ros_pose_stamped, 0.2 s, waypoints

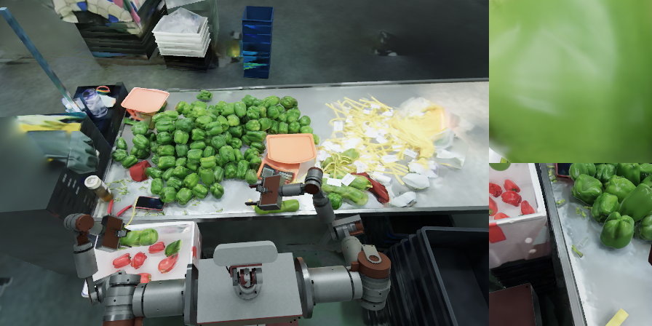R 425 -41 295, 23 82 -52, 96 -27 0, 84. L 329 572 101, 2 -43 -90, -100 0 -2, 67. Camera -134 -2 1368, 57 -2 -82, -7 -100 -3
right_pose: {position: {x: 0.4248, y: -0.0408, z: 0.2951}, orientation: {x: -0.693, y: -0.528, z: -0.391, w: 0.298}}
right_gripper: {position: 0.0839}
left_pose: {position: {x: 0.3285, y: 0.5719, z: 0.1012}, orientation: {x: 0.687, y: -0.693, z: 0.163, w: 0.148}}
left_gripper: {position: 0.0666}

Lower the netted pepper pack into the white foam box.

right_gripper: {position: 0.0840}
left_pose: {position: {x: 0.2981, y: 0.5772, z: 0.0250}, orientation: {x: 0.697, y: -0.690, z: 0.146, w: 0.130}}
left_gripper: {position: 0.0254}
